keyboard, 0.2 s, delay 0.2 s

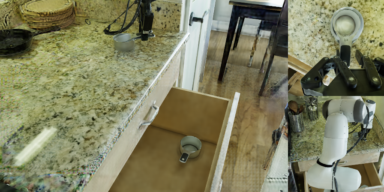R -2 341 803, -6 100 -1, -18 0 98, 44. Camera 379, 0 59 80, 100 0 0

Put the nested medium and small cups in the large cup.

-
